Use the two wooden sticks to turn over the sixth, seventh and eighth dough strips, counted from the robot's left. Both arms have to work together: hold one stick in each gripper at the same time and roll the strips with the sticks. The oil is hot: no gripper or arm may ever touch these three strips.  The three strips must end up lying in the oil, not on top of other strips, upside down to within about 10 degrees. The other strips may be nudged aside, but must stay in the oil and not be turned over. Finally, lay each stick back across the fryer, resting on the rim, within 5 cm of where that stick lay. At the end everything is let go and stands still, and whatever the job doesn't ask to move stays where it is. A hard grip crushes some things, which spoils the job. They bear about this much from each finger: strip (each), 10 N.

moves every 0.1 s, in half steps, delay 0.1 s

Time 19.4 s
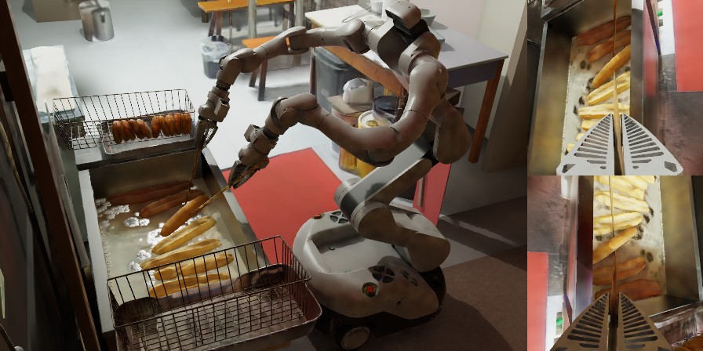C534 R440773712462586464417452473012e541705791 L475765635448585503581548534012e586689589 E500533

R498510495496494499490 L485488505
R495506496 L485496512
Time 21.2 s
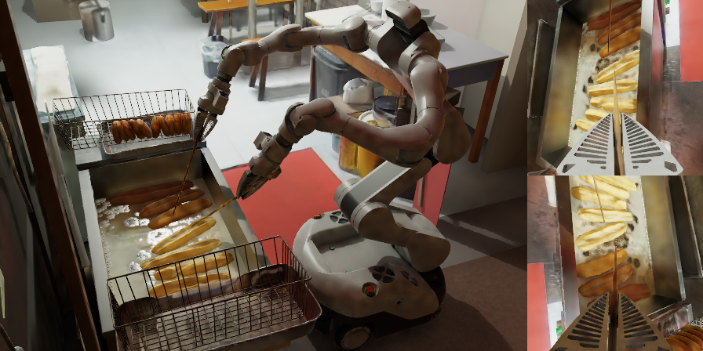C534 R440758698459585467414451482012e533700783 L484758606446584502578549538012e606681576 E500533

R502518484 L513520462
R504512495 L505510485
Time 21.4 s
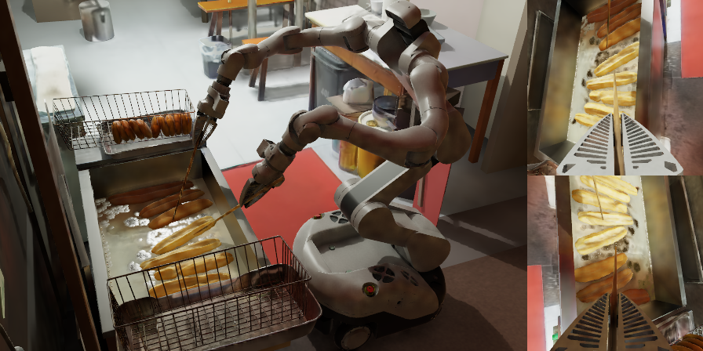C534 R440759695459584466415451481012e533701782 L485760601446584501578549538012e610681575 E500533

hold
hold
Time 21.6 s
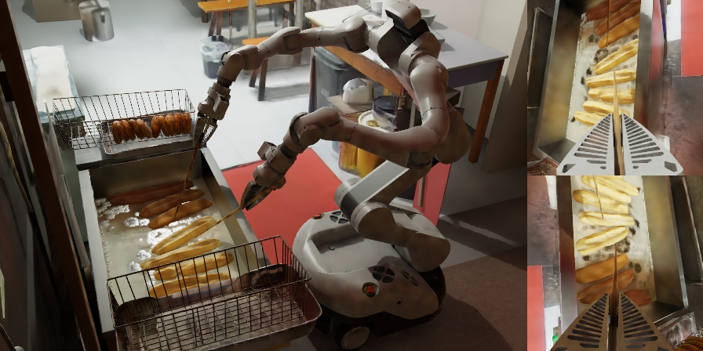C534 R441760695459584465415451481012e533702782 L486761600447585500578549539012e611681575 E500533

hold
R506524496 L488536510
R509548493501500496490 L479572524503500499490
R513550492 L477572534
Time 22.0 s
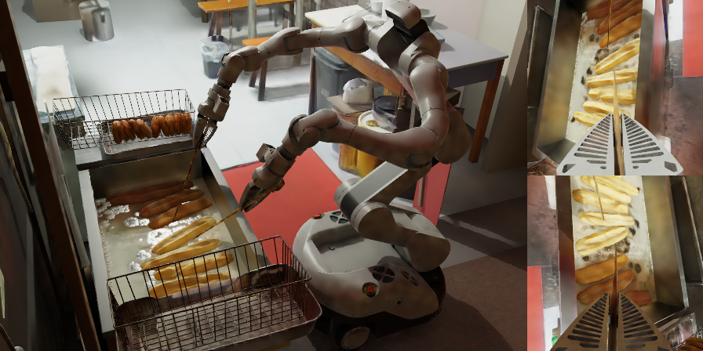C534 R441763694459584465415451481012e534703782 L485765601446584501578549539012e609683576 E500533

R512540491 L475552529
R508526494 L477534524
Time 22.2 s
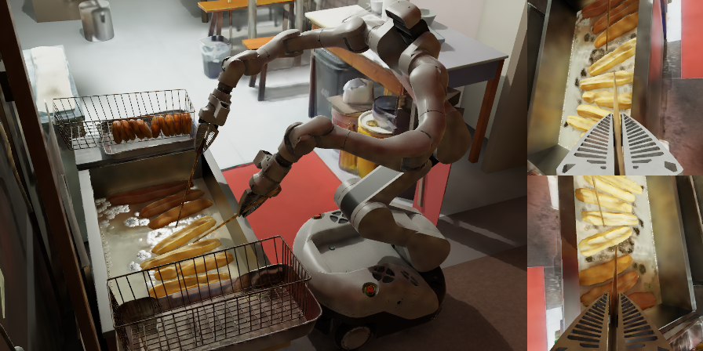C534 R442767693460585465414452481012e534704781 L483772604447585502578548540012e606686578 E500533

R507518498 L481528519
R502512501500498500490 L481514517
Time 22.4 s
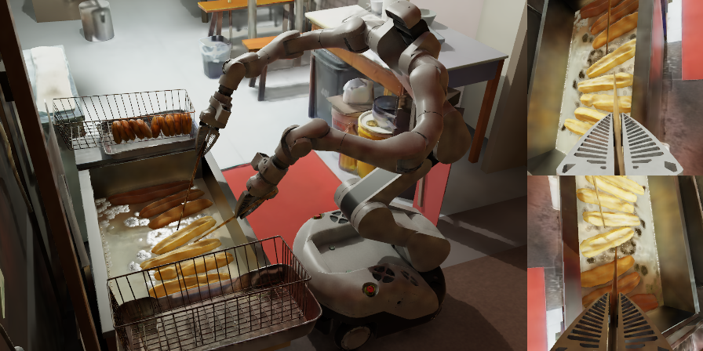C534 R443769692461585465414452480012e534705780 L481775606447585502578548539012e603688579 E500533

R502512501 L483506517
R501512503500498500490 L487490508
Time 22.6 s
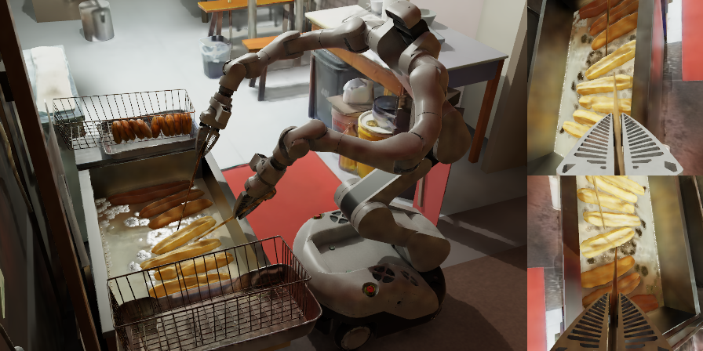C534 R443769692461585465415452480012e535705781 L479777608447585502579548539012e602689580 E500533

R503514503 L493478502
R504520501500496500490 L496470499
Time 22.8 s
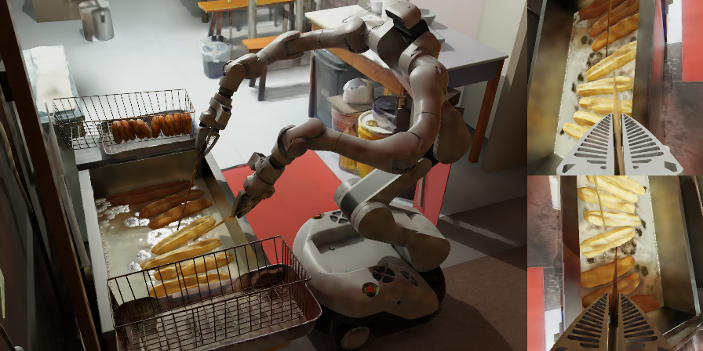C534 R442770692460585464415451480012e535706781 L479776609447585502579548539012e601689580 E500533

R504524499498494499490 L497466497
R505528498498494499490 L496466492
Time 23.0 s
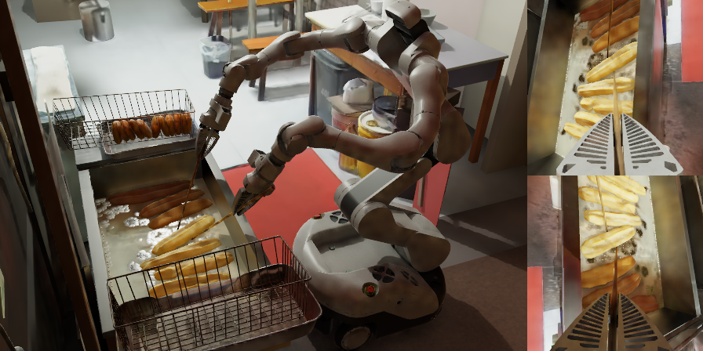C534 R442772692460584463416451478012e535706781 L479774609448585502579548539012e601688580 E500533

R505528498498494499490 L496466494
R503524497496494501490 L495468496
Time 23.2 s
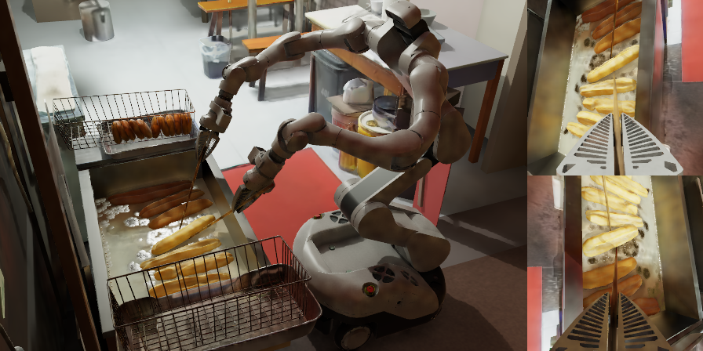C534 R443774692461584462416451477012e536707782 L479771609447585502579548539012e601687580 E500533

R501524498496494501490 L492470499
R499516497498494499490 L490474503
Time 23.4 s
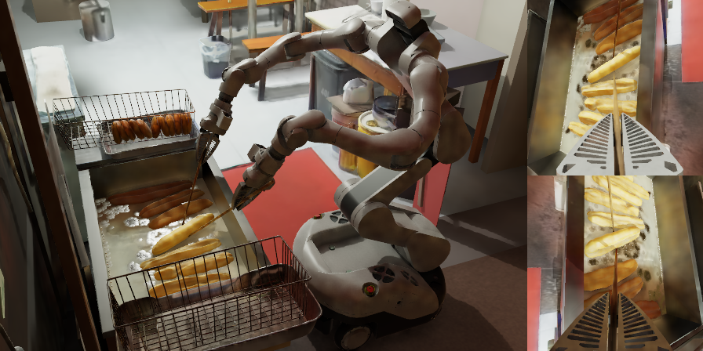C534 R443776691462583460417450476012e537708782 L478768609447585502579548539012e600685580 E500533

R498508495498496499490 L489476507
R498506493498496499490 L486482510
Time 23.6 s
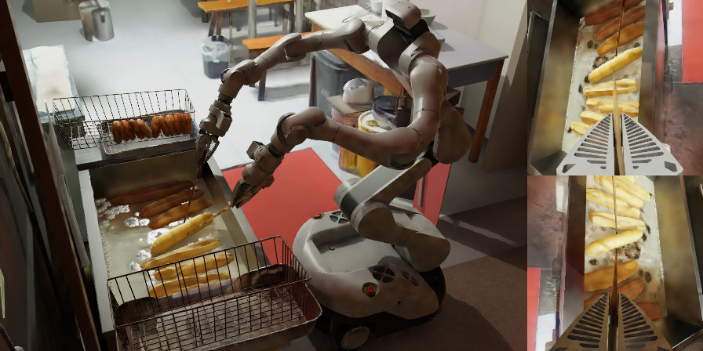C534 R442777691462583458417450475012e537708783 L478766610447585502578548539012e600685580 E500533

R496506492497496501490 L483486511
R496506492 L485492512
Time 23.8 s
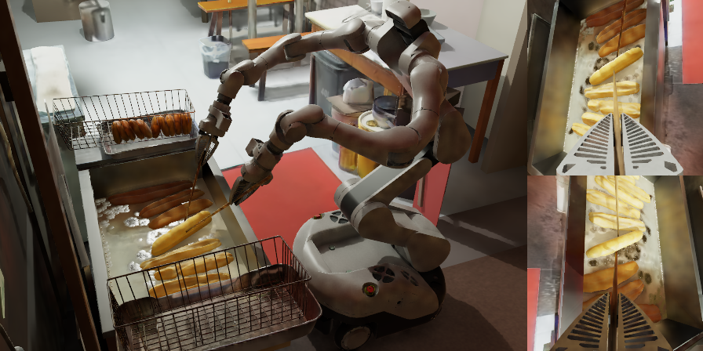C534 R442778690463583458418450474012e537708782 L477764611447585502579548539012e599684580 E500533

R500506494498496499490 L486494510
R499502496501498498490 L485496512
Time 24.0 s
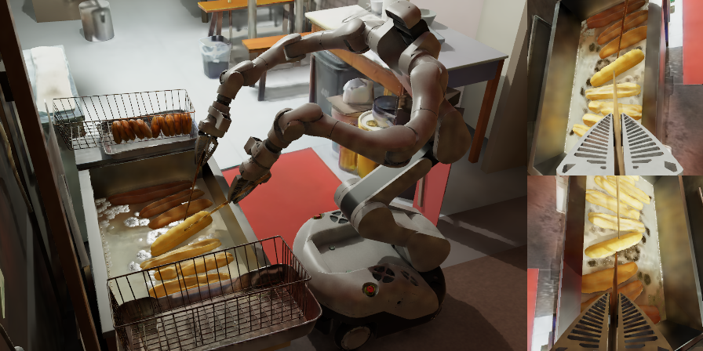C534 R441778690463582457418449474012e537709782 L475763612447585502578548539012e597684581 E500533

R499498497503502499490 L484496515
R501482498505508498490 L490488511
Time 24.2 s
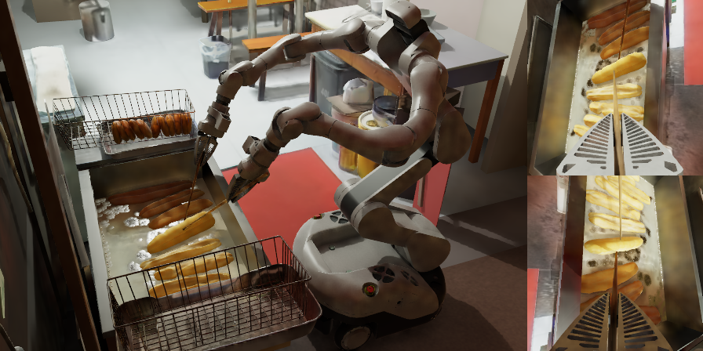C534 R441778690463582456418449473012e537709782 L474763613447585501578548539012e596684582 E500533

R503470499507512498490 L495482507
R501450504507514498490 L507472492
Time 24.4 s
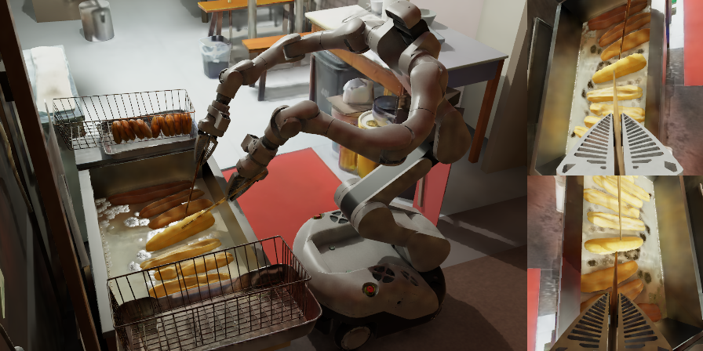C534 R441776690462583459417450476012e536708781 L473762614447585502578548539012e594683582 E500533

R500438511507514498490 L517466481
R496426518504508499490 L525474466
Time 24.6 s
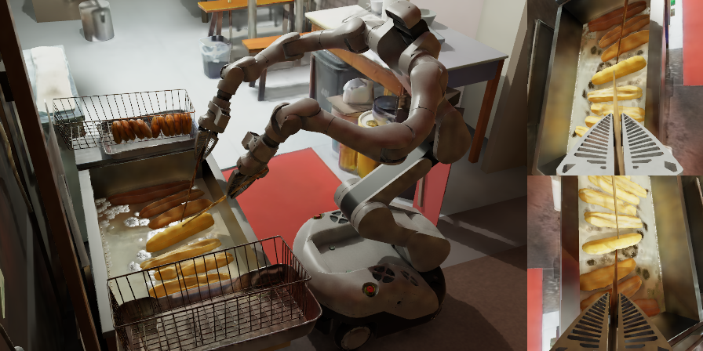C534 R442771690461585463415452479012e534706780 L474759613447585502579548539012e595682582 E500533

R496424522 L531488462
R494446504 L522494455
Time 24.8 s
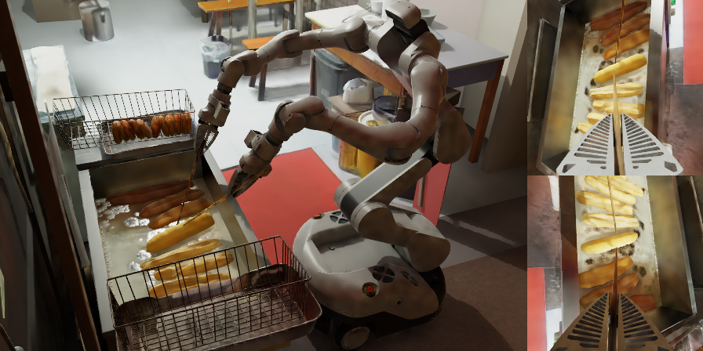C534 R442764692461585465414452479012e533703780 L477756610447585501578549539012e598681580 E500533

R497470480 L514496450499498497490
R502482454 L509494427499496497490
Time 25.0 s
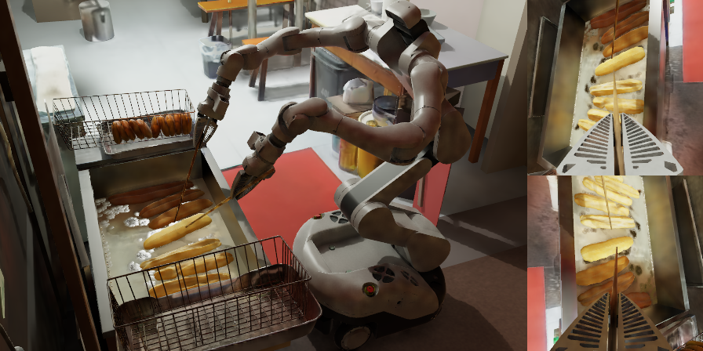C534 R441759691460585465415452480012e532701779 L479756606447585501578548539012e602680578 E500533

R502486441 L508490407499494497490
R503496433 L509506397499494497490e526478488
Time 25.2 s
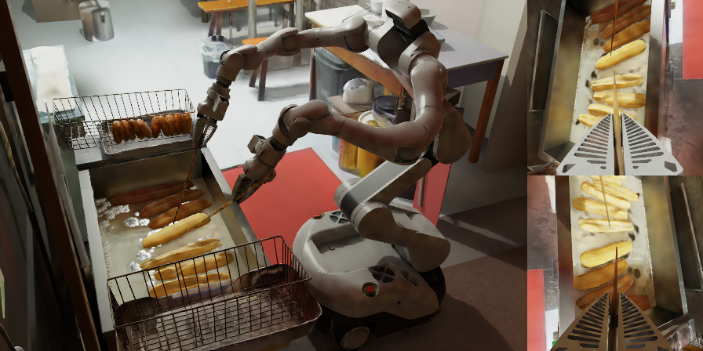C534 R441757687460585465415452480012e530701776 L479756599448585500578548540012e604678577 E500533

R503508433 L510520402499494497490
R502516446 L506520417498494499490
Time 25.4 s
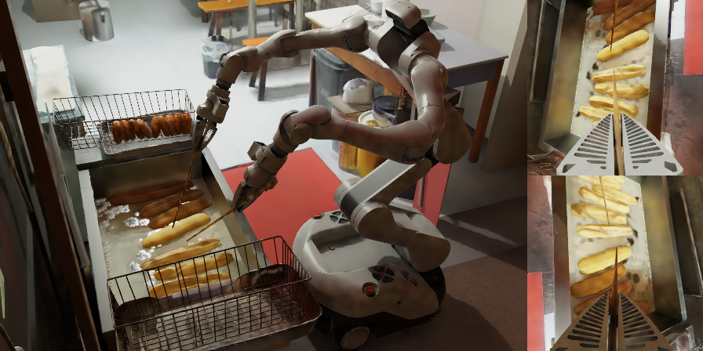C534 R441757682460585465415452480012e529701772 L480756591449586500578547541012e606677576 E500533

R500514460 L505518438
R499510480 L504514470
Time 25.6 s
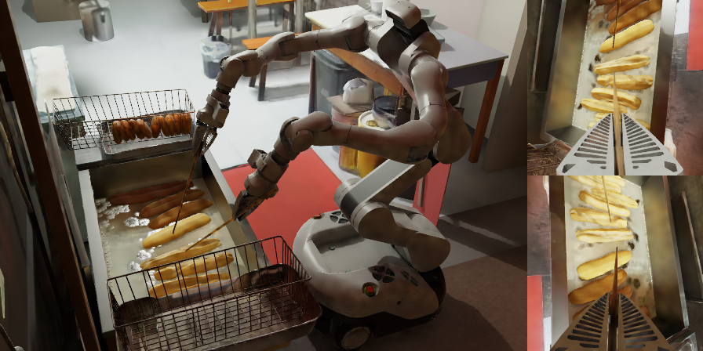C534 R442759675461585465414452480012e528702767 L481758582449586498577547542012e608676575 E500533

R498504495 L502506488
R497502503
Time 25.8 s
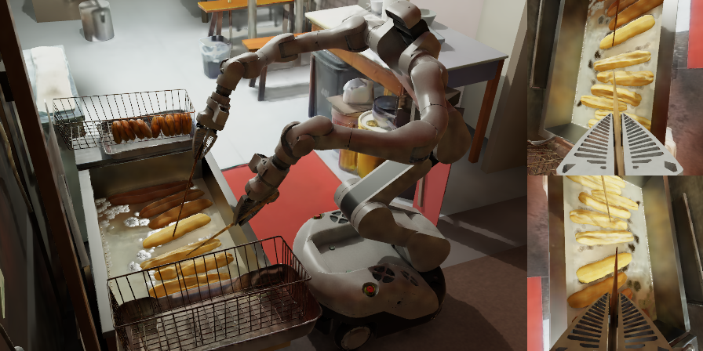C534 R442760672461585465414452480012e528702764 L481760579449586498577547542012e609676575 E500533

R496502505
R496502505
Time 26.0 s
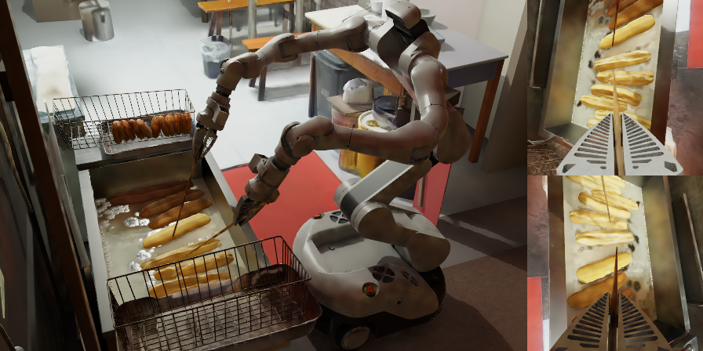C534 R442760672461585465414452480012e528702764 L482760578449586498577547542012e609676575 E500533

hold
hold
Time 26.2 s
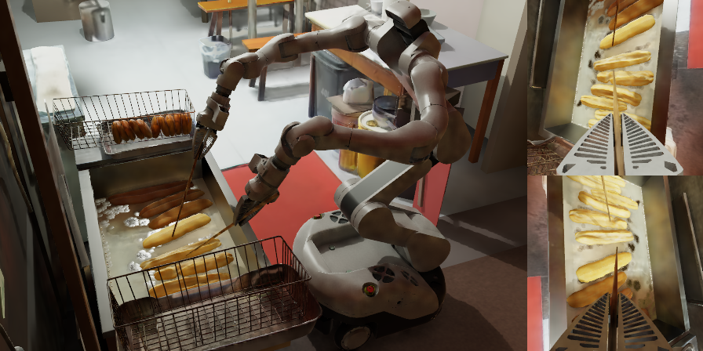C534 R442760673461585465414452480012e528702764 L482760578449586498577547543012e609676575 E500533

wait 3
R504524495 L491536514
R508548490501500496490 L484572528501500498490
R513554488 L484576539
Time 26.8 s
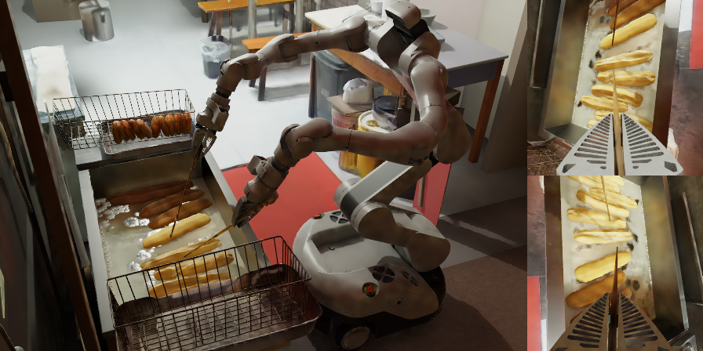C534 R442762673460585466415452480012e528703764 L480764580449586498577547543012e607678576 E500533

R511538487 L483556534
R511524487 L484538526
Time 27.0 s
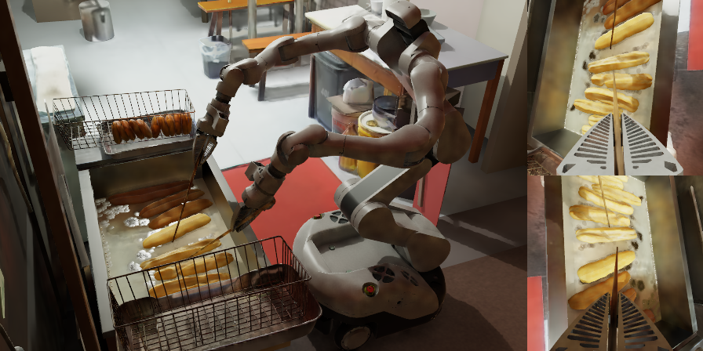C534 R442766672461586466414453480012e528705762 L479771583449586499578546543012e604681577 E500533

R510518491 L489530524
R507510492 L489516519
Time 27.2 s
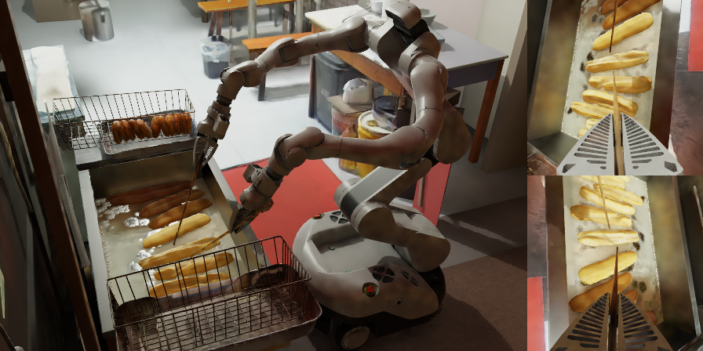C534 R443768671462586466414453480012e529705762 L477774586449586499578546543012e602683578 E500533

R506510494499496502490 L489508519
R504512495 L493492508
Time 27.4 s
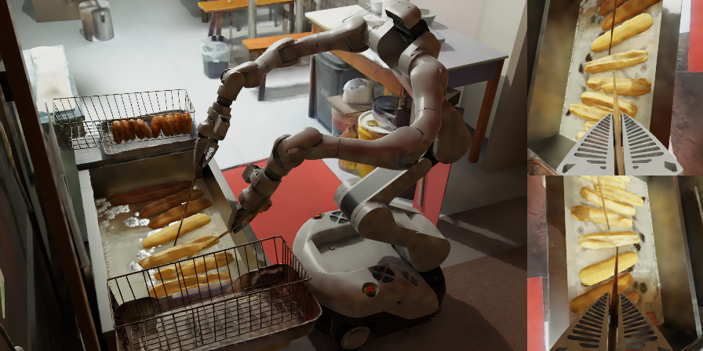C534 R443769670461586466414453480012e529706762 L476775588450586499578546543012e601684579 E500533

R506514496 L498480499
R507518492 L500472494
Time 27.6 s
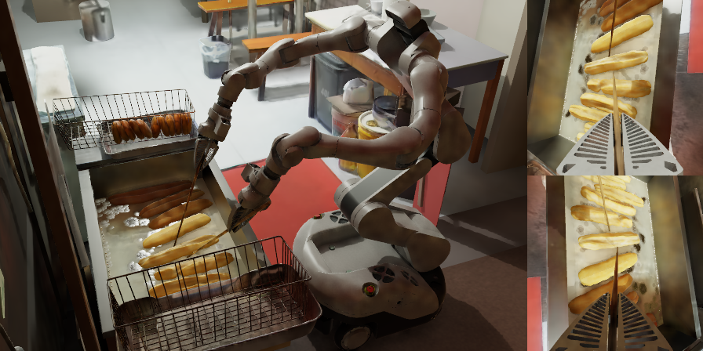C534 R443770670461585465415452479012e529707762 L476775589450586499578546543012e601684579 E500533

R508524488498496499490 L500468489
R512528485496494499490 L500466487
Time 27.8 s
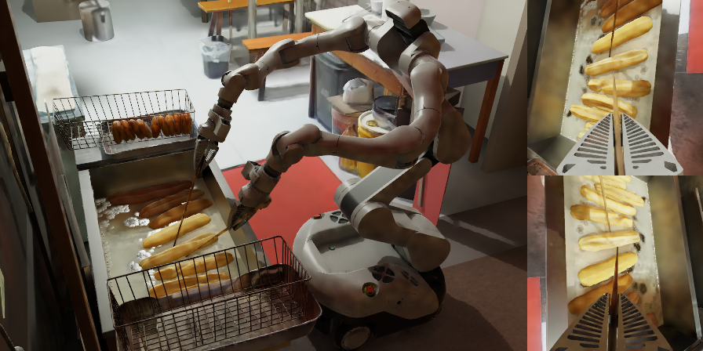C534 R443771670461585465415452479012e530707762 L476772589450587499578546543012e601682579 E500533

R512530483496494499490 L502466488
R510524483496496499490 L501468492
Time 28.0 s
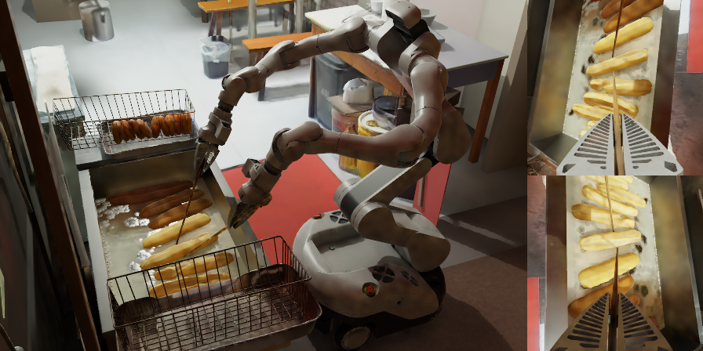C534 R444774669461585464415451478012e530709762 L477769588450587499578546543012e602681578 E500533

R509520482496496499490 L499470496
R507514481496496499490 L498474499
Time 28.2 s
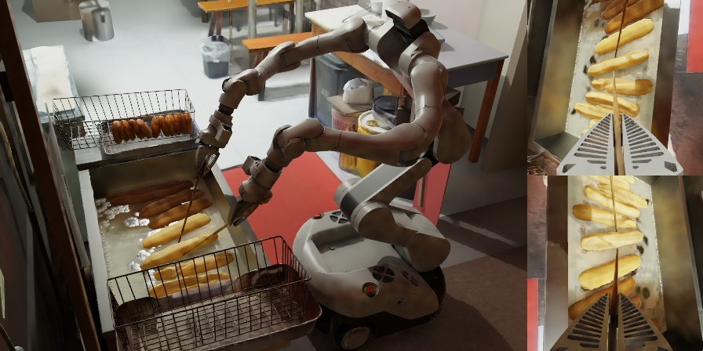C534 R444776668461584463416451478012e531710762 L477767587450586499578546543012e602680578 E500533

R505508480496496501490 L495478502
R505506480496496499490 L494482506
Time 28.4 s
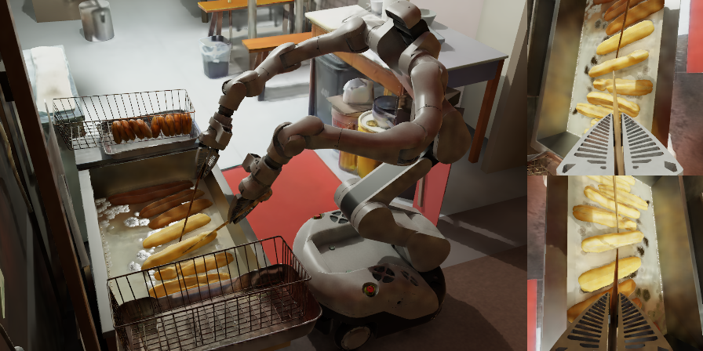C534 R444777666461584462416451477012e531710761 L477765587450586498578546543012e602679578 E500533

R504506482496496499490 L492486512
R505504485 L491492514
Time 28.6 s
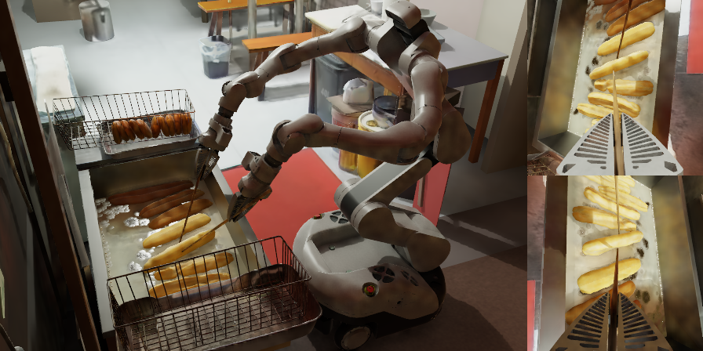C534 R444778665461583461416450477012e531711761 L476763588450586498578546543012e602679578 E500533

R505504487496496499490 L490496516
R503500491499498497490 L490496517
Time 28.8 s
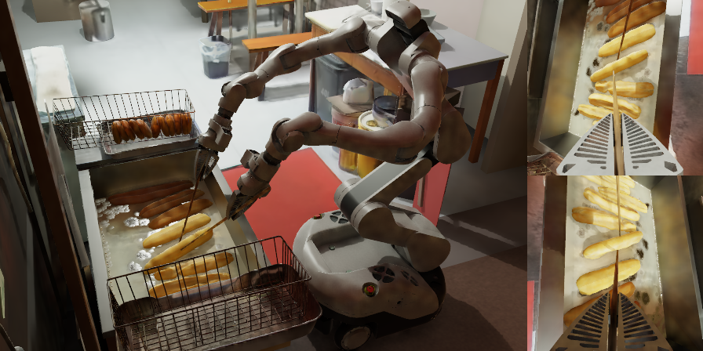C534 R443778665461583460417450477012e532711761 L475762589449586498577546543012e601678578 E500533

R504498495 L489498519
R504484499501504496490 L493490513
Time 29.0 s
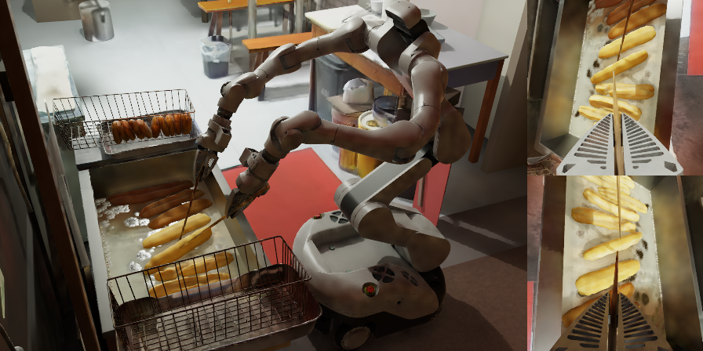C534 R443778664461583460417450477012e531711760 L474762591449586498577546543012e600678579 E500533

R505472504506506496490 L497482508
R504450508506508496490 L504472489
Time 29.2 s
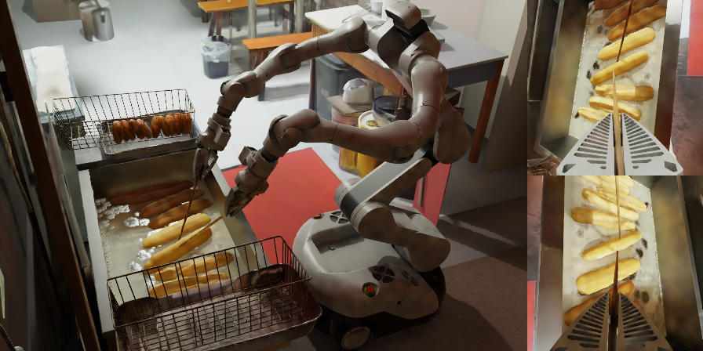C534 R443777665461584461416451477012e531710760 L474761592450586499578546543012e599678579 E500533

R500432513505508498490 L511466476
R500424519 L516472461
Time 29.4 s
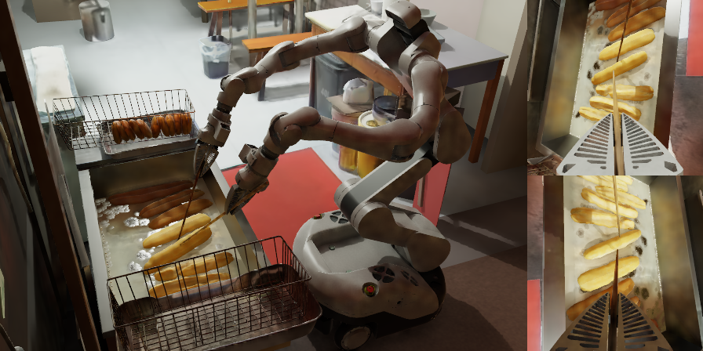C534 R443773666462585464414453479012e529708759 L474759592450587499578546543012e599677579 E500533

R501422522 L521484459
R499452515 L515496476e516484491
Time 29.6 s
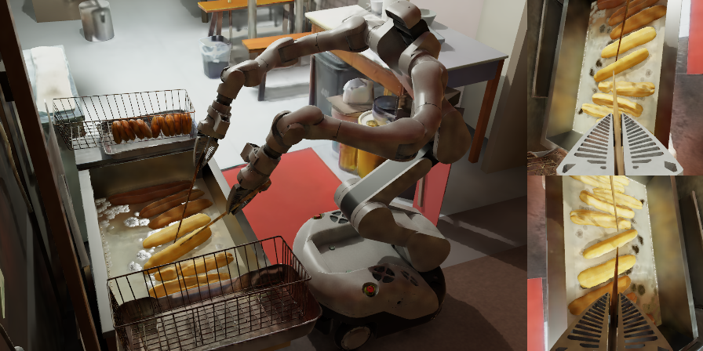C534 R444764668462586466414453479012e528704760 L476756587449586498578546543012e602675578 E500533

R499480504 L507502492e503488497
R503498499 L496492499
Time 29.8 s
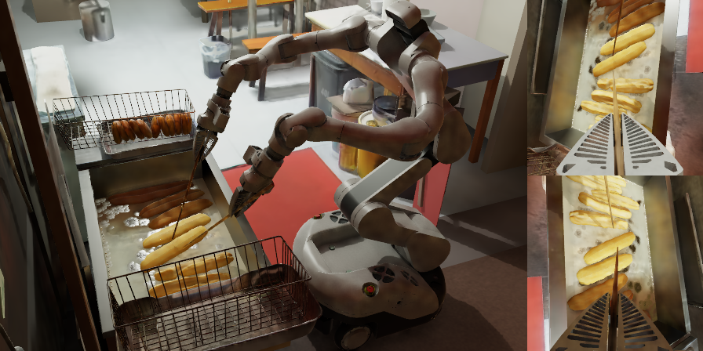C534 R443760670461586466414453479012e527702761 L478756585450587498578546543012e604674577 E500533

R503498499 L497494501
R505498498
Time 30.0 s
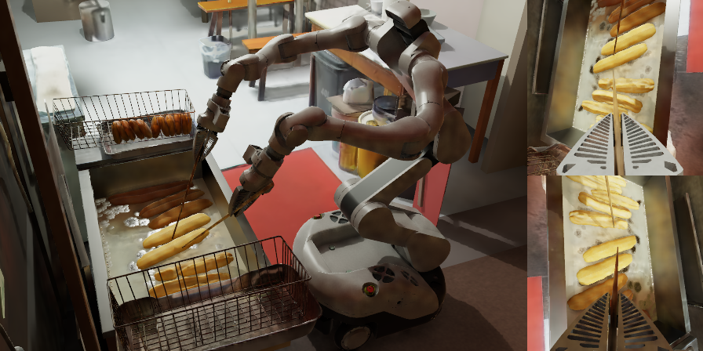C534 R443760670461586466414453479012e527702761 L478756585450586498578546543012e604674577 E500533

R505498498
hold
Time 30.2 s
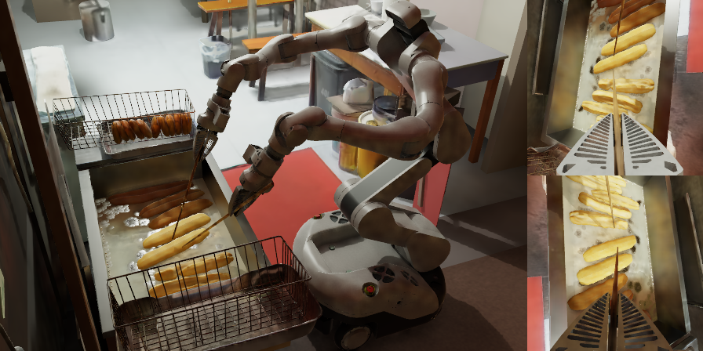C534 R443760670461586466414453479012e527702761 L478756585450586498578546543012e604674577 E500533

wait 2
R492504506493508502490 L494504492502494505490
R483506513488514504490 L489508483505488510490
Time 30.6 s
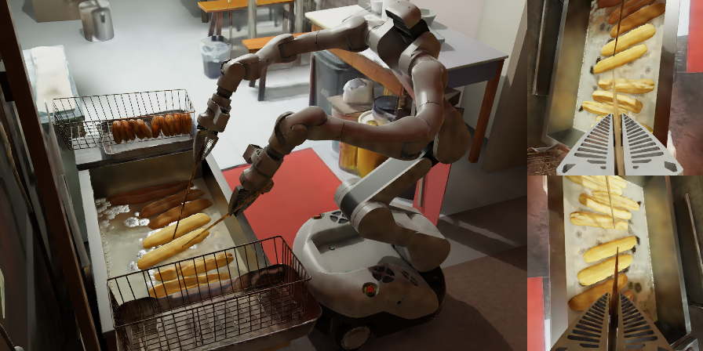C534 R443760670461586466414453480012e527702761 L478755585450586498578546543012e604674577 E500533

R474518525481524506490 L487520470507480517490
R468522531476532508490 L485526465509476522490
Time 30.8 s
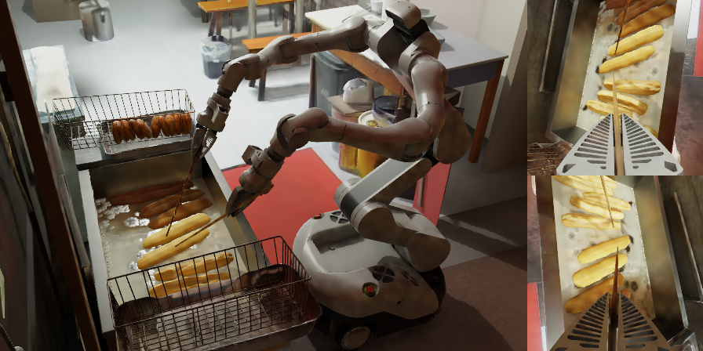C534 R441759670458583464414451486012e528704762 L476755584446584497574549546012e605675576 E500533

R467534539471536509490 L487536459512472526490
R469540540469538508490 L488540457512470526490
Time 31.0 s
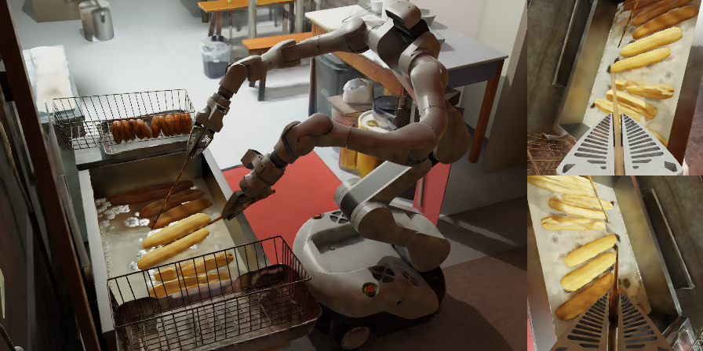C534 R435758673448576460416446506012e532711765 L472755579436577494561556556012e609680575 E500533

R470546542470540506490 L490548456513468524490
R474546537470538506490 L487546459514468526490
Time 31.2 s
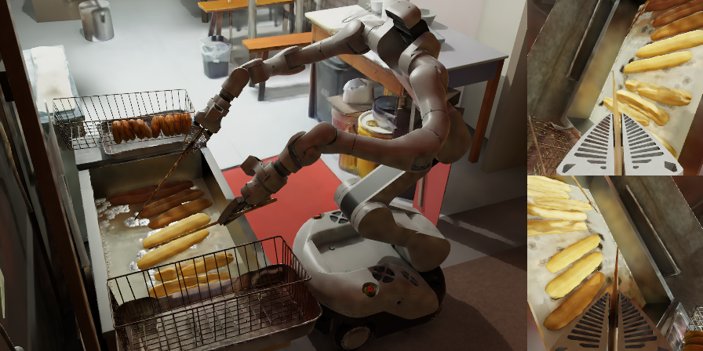C534 R430759678439568460421444524012e537718766 L469757574429569490548559565012e613685575 E500533

R475546534469538508490 L486548461514470526490
R475546529468538508490 L487550466514470526490
